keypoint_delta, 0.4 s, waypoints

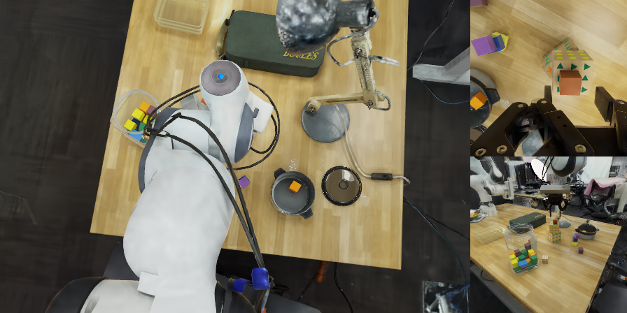R 7 932 268, 8 100 3, -34 0 94, 51. Camera 1109, 0 98 20, 100 0 0

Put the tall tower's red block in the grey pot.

R502532505500501494500501503
